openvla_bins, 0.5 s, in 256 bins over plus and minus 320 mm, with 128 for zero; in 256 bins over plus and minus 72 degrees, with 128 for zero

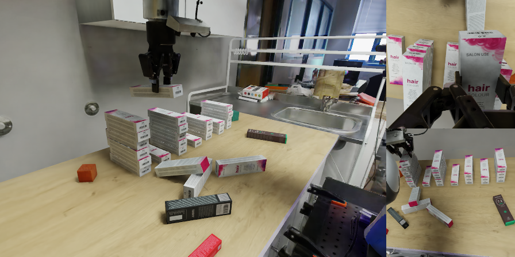R -90 -117 587, -6 91 40, -56 31 -77, 45. Camera 365, 2 -94 -35

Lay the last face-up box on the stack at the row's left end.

101 144 136 133 130 137 16
